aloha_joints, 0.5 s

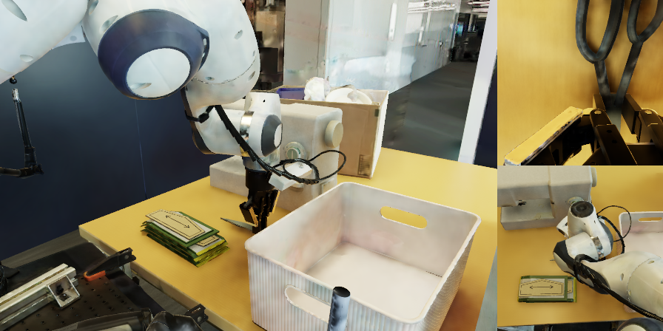R joints -35 60 44 -95 -53 132 -69, 657 49 24, 0 1 -100, -98 -21 0, 24. Camera 73 -566 493, 63 70 -33, 75 -66 0
[-0.605, 1.044, 0.773, -1.666, -0.927, 2.304, -1.209, 0.27]

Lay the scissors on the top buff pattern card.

[-0.664, 0.828, 0.853, -1.902, -0.864, 2.318, -1.098, 0.00]
